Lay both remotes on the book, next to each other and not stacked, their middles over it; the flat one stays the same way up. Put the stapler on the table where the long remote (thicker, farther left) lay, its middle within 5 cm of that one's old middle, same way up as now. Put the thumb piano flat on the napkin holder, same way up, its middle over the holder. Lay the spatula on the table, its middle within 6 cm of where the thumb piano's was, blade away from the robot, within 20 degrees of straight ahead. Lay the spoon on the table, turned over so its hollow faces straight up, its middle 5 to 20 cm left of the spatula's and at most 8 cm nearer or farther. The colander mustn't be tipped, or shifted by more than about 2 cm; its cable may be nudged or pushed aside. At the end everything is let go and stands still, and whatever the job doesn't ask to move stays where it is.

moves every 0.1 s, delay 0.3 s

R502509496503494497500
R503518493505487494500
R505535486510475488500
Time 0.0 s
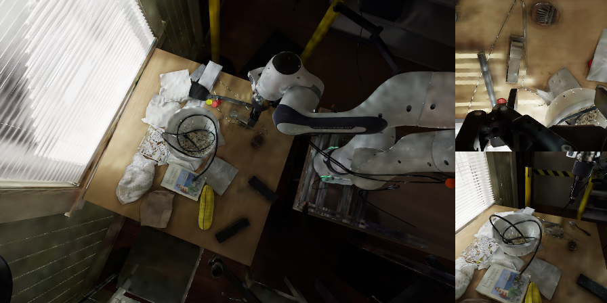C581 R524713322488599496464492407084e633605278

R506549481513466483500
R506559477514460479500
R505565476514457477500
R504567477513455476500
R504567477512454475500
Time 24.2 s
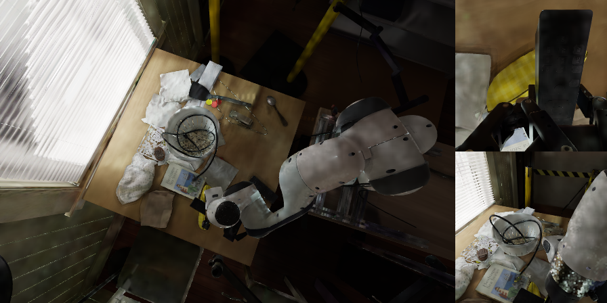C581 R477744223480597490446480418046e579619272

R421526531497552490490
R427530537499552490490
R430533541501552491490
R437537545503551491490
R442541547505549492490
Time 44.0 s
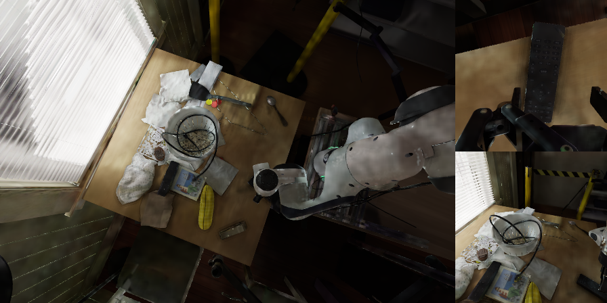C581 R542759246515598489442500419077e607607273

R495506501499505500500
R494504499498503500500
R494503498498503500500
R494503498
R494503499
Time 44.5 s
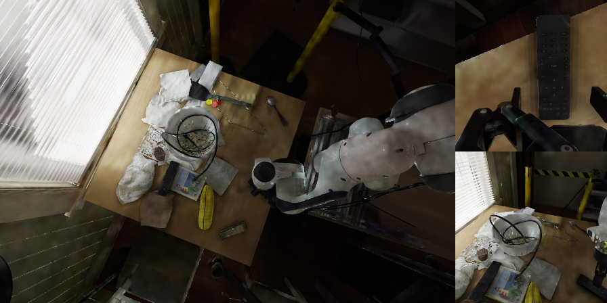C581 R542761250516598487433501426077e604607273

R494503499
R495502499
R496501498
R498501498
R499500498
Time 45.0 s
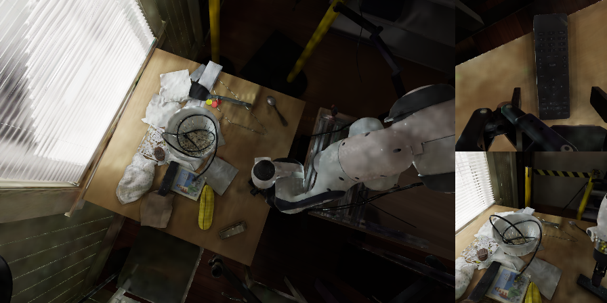C581 R541762250516598486430501428077e604607273

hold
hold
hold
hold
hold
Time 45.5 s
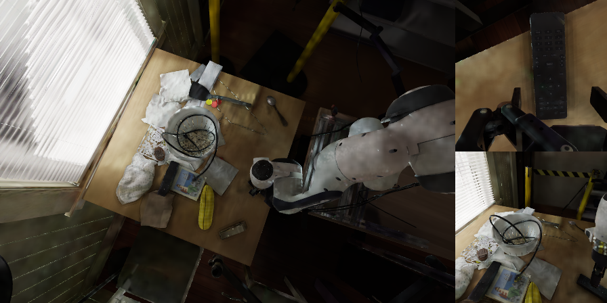C581 R540762249516598485431500428077e602608273

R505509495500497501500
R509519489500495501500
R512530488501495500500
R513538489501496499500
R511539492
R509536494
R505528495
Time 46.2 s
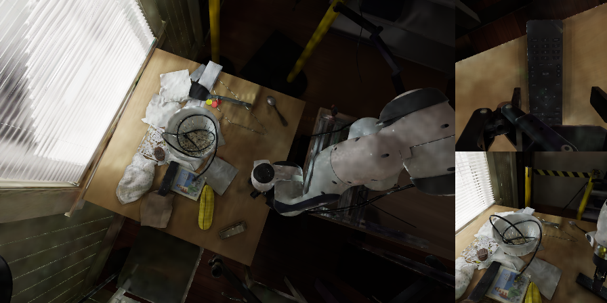C581 R541765247515598485433499425077e600609272

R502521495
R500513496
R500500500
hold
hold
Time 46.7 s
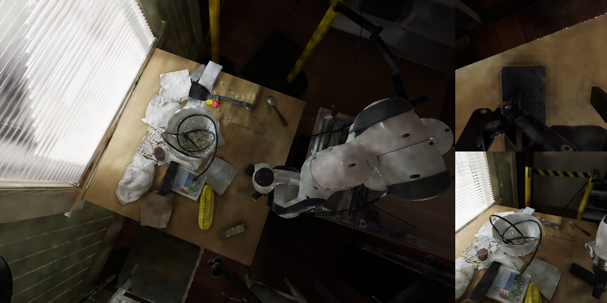C581 R545777245516598486435500424077e589613270

hold
R500489501
R500479502
R494471520
R490465538
R489474550
R491485555
R499504537
R506518519
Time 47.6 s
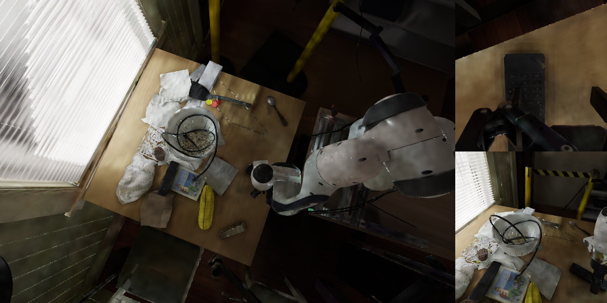C581 R541772250515598486435499424077e592612271

R509524504
R507527498
R505523497
R503519496
R500511497
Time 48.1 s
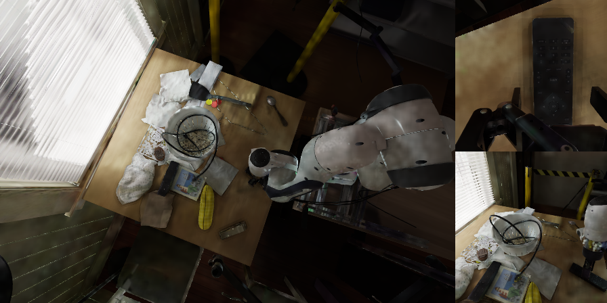C581 R540773261516598486435500424077e592612275

R498506498
R498502498
R498501499
hold
hold
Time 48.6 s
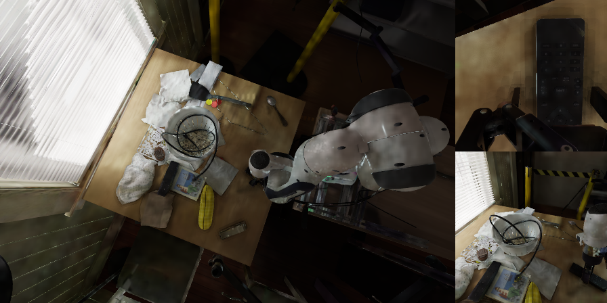C581 R542779261517598486435501424077e586614274

hold
R500501499500501501460
R500500499500501500460
R501500499500500500460
R501500499500500500460
R501500499500500500460
R501500500500500500460
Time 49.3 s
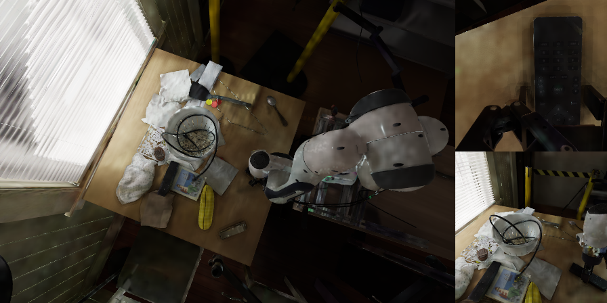C581 R541779260516598486434500424060e585615274

R501500500500500500460
R501500500500500500460
hold
hold
hold
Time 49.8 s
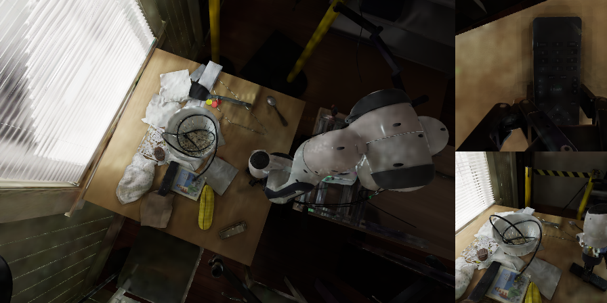C581 R541779260516598486434500424050e586614274

hold
R501488500
R501475500
R490455497501502501490
R481437496501505501490
R462429493502509502490
R447429491502513503490
R437434490503515503490
R433441490503516503490
R430446490504518502490
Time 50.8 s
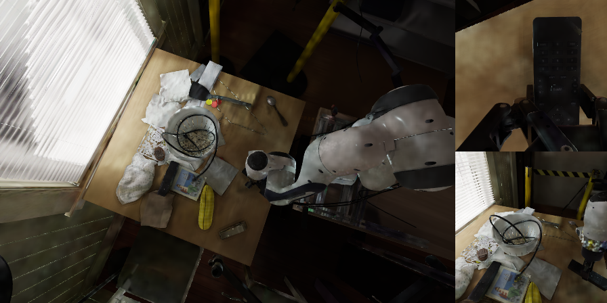C581 R533765257513598485431498427050e595610274

R429450490504520502490
R426453490503523502490
R424458490503526502490
R421465489502531502490
R418470489502536502490
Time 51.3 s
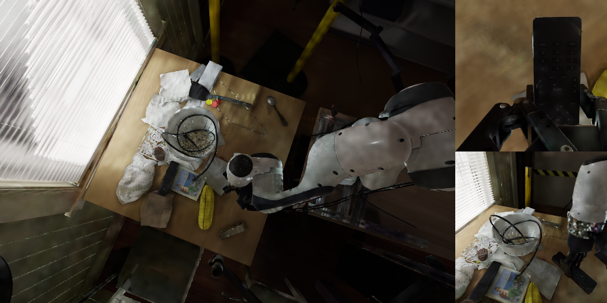C581 R507744250502599484418492443050e599609274

R416485490500542501490
R415498492499546501490
R416520501498543498490
R416538509497539496490
R420554518497531494490
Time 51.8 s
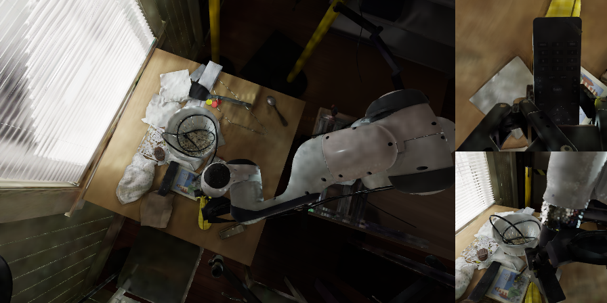C581 R482731242490598484404486476050e592612273

R423563523496526492490
R433564523495520492490
R441562523495515491490
R456554519496510493490
R467547514497507494490
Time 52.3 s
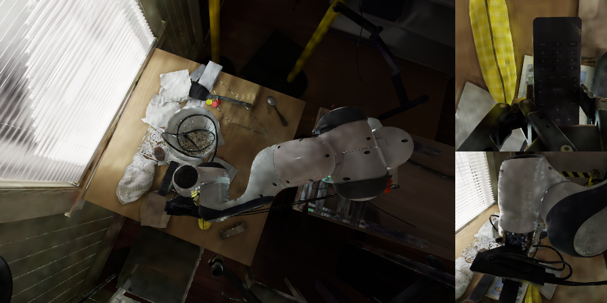C581 R455747243488598484403492524050e568629269

R479536509498505496490
R486526505499503497490
R490516504499503498490
R492508505
R493501506
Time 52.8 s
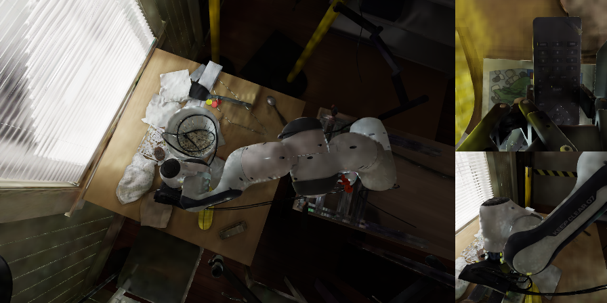C581 R444768248492598481406499533050e553648270

R494500506
R495500506
R495500507
R496500507
R496500507
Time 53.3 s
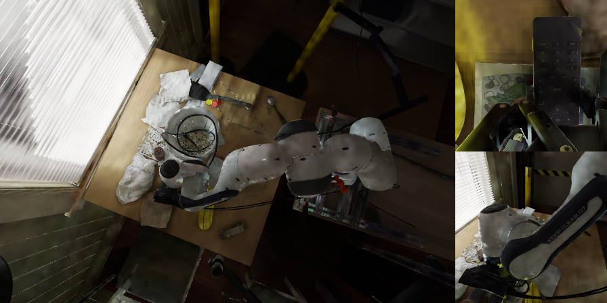C581 R442773247492598480406499533050e551652269

R497500506
R498500506
R499500504
R501500503
R502500501
R502500501
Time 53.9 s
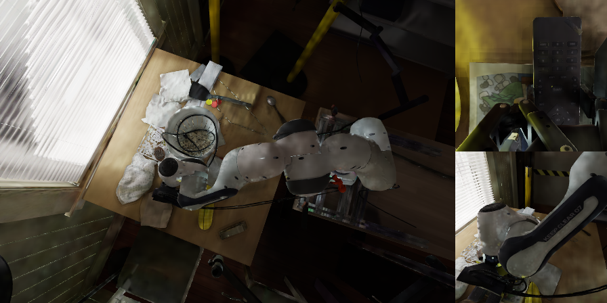C581 R441773248492598480406500535050e551653270

R502500500
R502500501
R502500501
R502500501
R502500500
R502500500
R502500500
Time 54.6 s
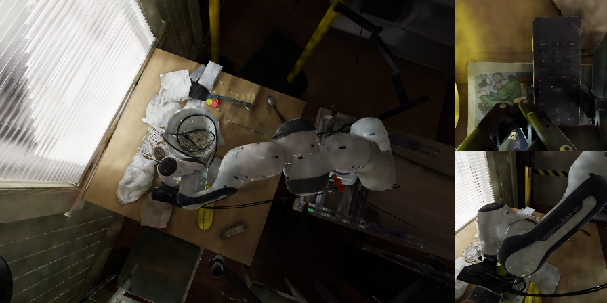C581 R441773249493598480407500535050e550653270

R502500500501499500514
R502500500501499500509
R502500500500500500509
hold
hold
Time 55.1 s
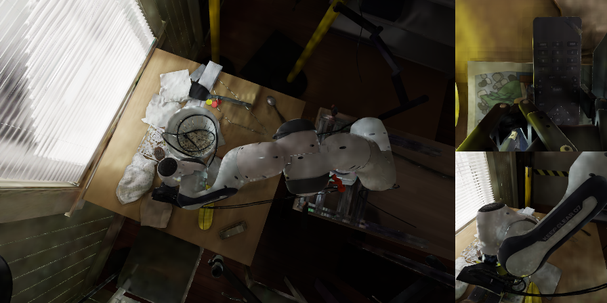C581 R441773249493598480406500535053e550653270

R499498500
R499498500
R499498500
R499498500
R499498500
R499498500
R500486501
R501474502
R507461502
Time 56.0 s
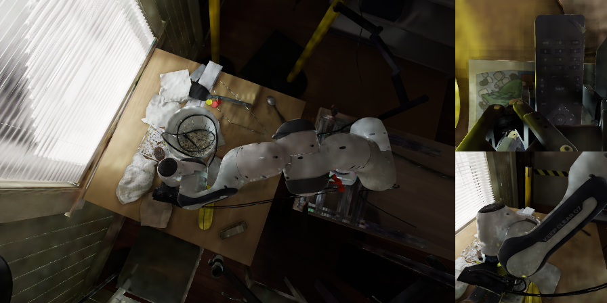C581 R441773249493598481406500535059e551653270

R515453503500499499500
R540455499501498497500
R562460496502497496500
R583466496503495495500
R596469497503493496500
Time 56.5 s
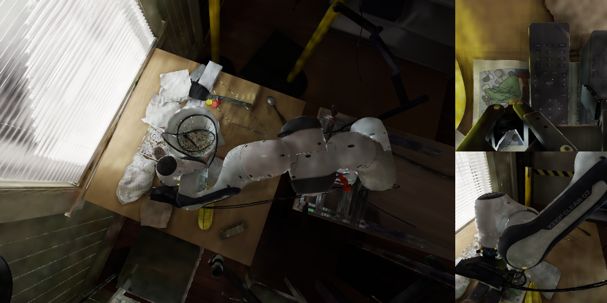C581 R441763249491598480406498535059e554647271

R601469507503489498500
R603470517503485499500
R600470530503481501500
R595470540502477502500
R587472553502473503500
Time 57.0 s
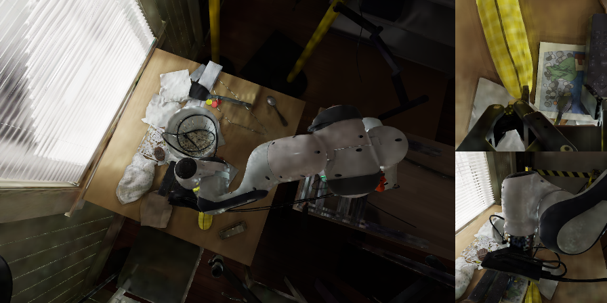C581 R467752248497598482404502529059e570627271

R579473562501470504500
R569476570500467505500
R562478574500465506500
R555480576499463505500
R551481577499462504500
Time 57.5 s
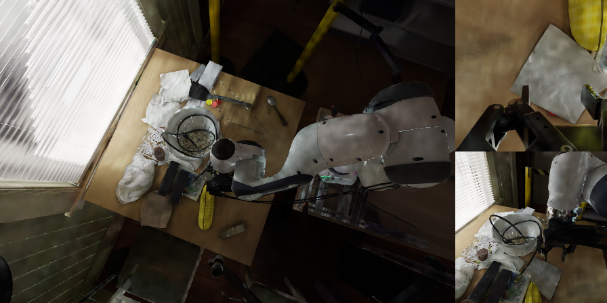C581 R498743264500599483400501501059e594611277

R542485581499461504500
R534488584500460503500
R520496586500461502495
R509503588501461501495
R492511589502463500500
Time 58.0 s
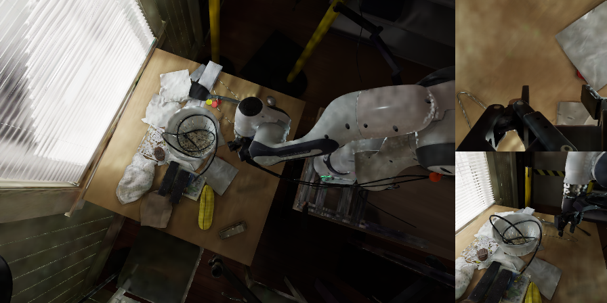C581 R517738295501598482409493458059e610606283

R478519590503465498500
R464529588504468496500
R454536586504470495500
R446541584505473494500
R442544582505474494500
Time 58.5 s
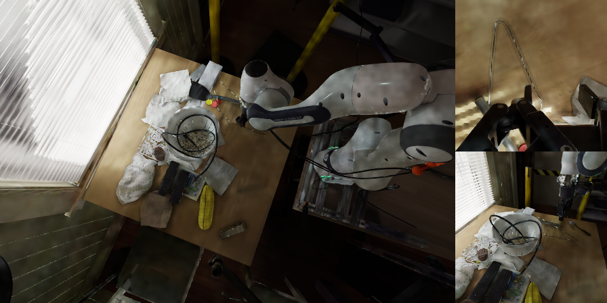C581 R520739326503599484435490425054e605608289

R444541574504477494500
R448537566503479494500
R457529552502483495500
R465522542502486496500
R474515531501489496500
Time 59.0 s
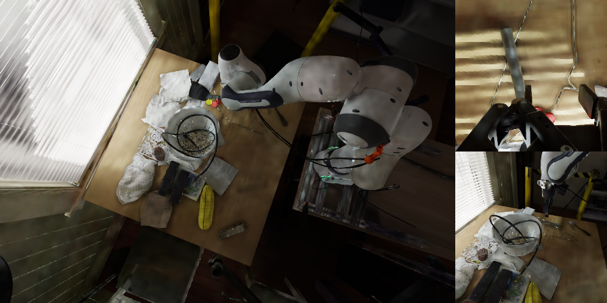C581 R505752353509599492459496409054e581621298

R480510523501491497500
R485505516501493497500
R489503511500495498500
R492502508500495498500
R494501507500496498500
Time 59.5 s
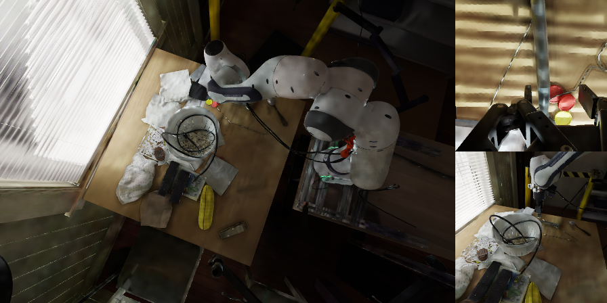C581 R496759364511599496469499405054e570632303

R495501506500496498500
R496502505500496497500
R496502505500497498500
R496502504
R497501503
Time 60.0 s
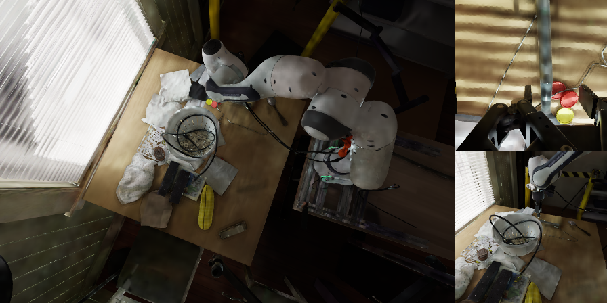C581 R495759366512599496471500404054e568633304

hold
hold
hold
R501499499
R501499499
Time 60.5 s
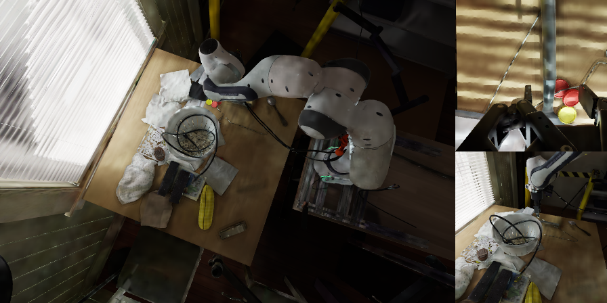C581 R494760367514599496473500404054e567635305

R501499499
R501499499
R501499499
R501499499
R501499499
R508509497500499500500
R515519494500498500500
R516530494
R514538496
R509538498
R505536500
R502528501
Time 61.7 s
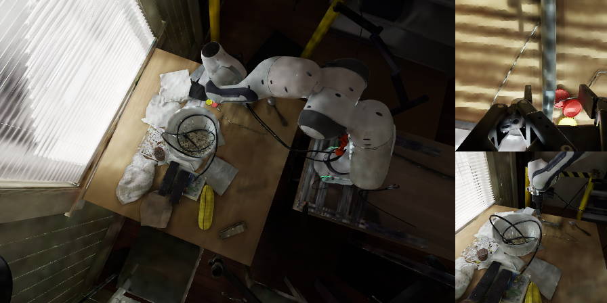C581 R497764365515599496474500403054e567636306

R500522502
R498514502
R497508502
R497505502
R497504502
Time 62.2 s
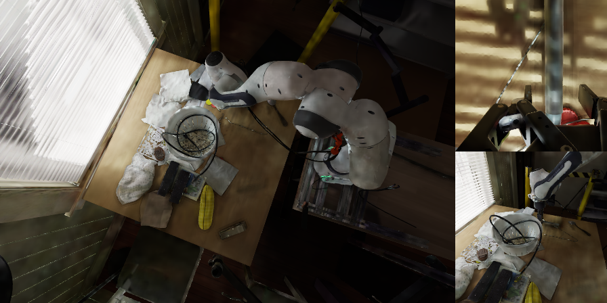C581 R500774365516599496475500403054e565639307

R498504501
R499504500
R499502499
hold
hold
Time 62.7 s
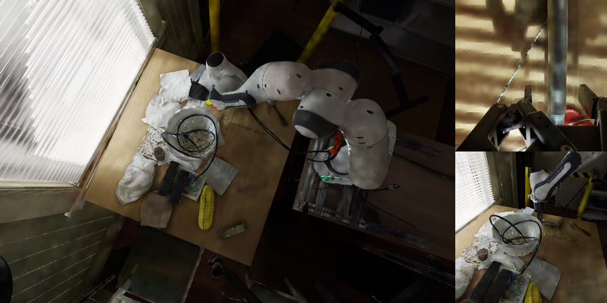C581 R499776365515599497475501403054e564640307

hold
hold
R500500500500499500460
R500500500500499500460
R500500500500500500460
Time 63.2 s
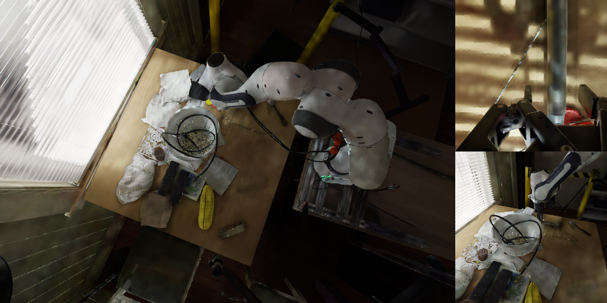C581 R499776365514599497475500403054e564640307

R500500500500500500460
R500500500500500500467
R500500500500500500476
R500500500500500500478
R500500500500500500478
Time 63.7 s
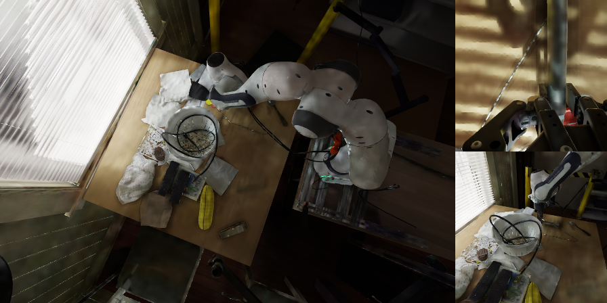C581 R499776365514599497476500403023e564640307

R500500500500500500478
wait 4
R500487500
R500475500
R514461494
R528449489
R555455478
R576464469
R590475462500500497490
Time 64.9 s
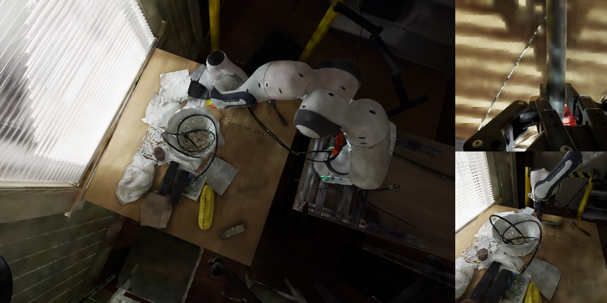C581 R498772365512599497475500403022e567637306

R593483458
R593487456
R591489455
R589490454501500501490
R586491453
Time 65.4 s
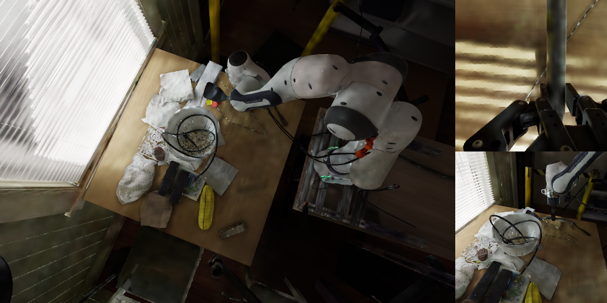C581 R519764358514599495474499403022e579623302

R572492441
R558493430501502502490
R525492420501503502490
R499492415501503502490
R473494421502502502490
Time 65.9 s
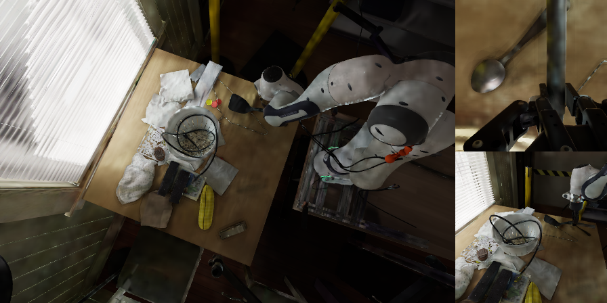C581 R551765343515599495475499403021e598611296

R459497429
R460511454
R465525476
R474531495500503499490
R479534505501503498490
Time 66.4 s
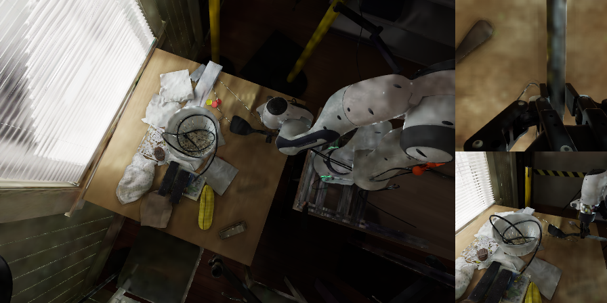C581 R553764314514599496475500403021e607607287

R483529507
R485523506
R488514504
R491507503
R493503502
